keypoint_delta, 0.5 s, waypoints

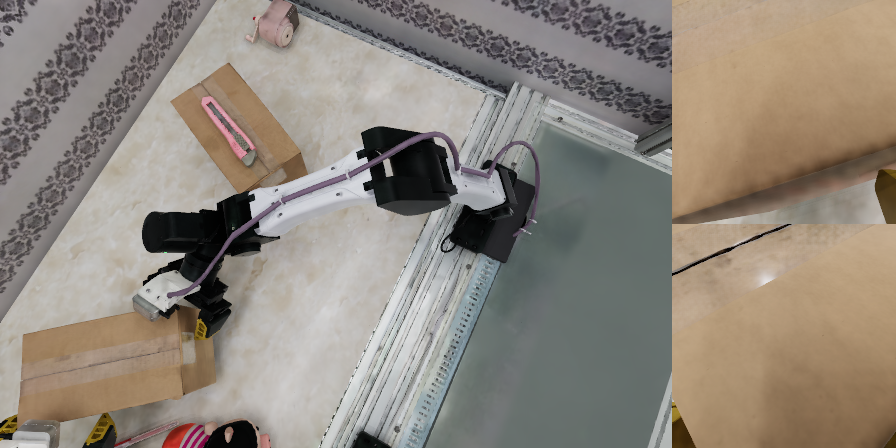R -279 627 -31, -45 41 -79, -86 4 51, 80. L -421 594 -175, -7 68 73, 97 21 -10, 92. Camera 767, -2 98 21, 100 2 0

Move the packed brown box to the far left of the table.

R424496486499467492501456477 L450515490528481505515510504
